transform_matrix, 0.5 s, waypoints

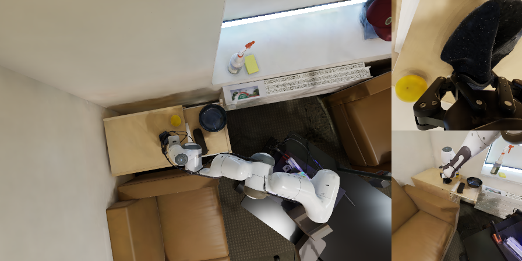R 805 253 19, 44 -3 -90, 9 100 1, 62. Camera 624 148 1579, 5 -4 -100, -81 -58 -2
matrix: -0.893 0.091 0.440 0.805 0.085 0.996 -0.034 0.253 -0.442 0.007 -0.897 0.019; gripper: 0.062

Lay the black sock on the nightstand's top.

matrix: -0.894 0.102 0.436 0.805 0.092 0.995 -0.044 0.251 -0.439 0.000 -0.899 0.016; gripper: 0.023
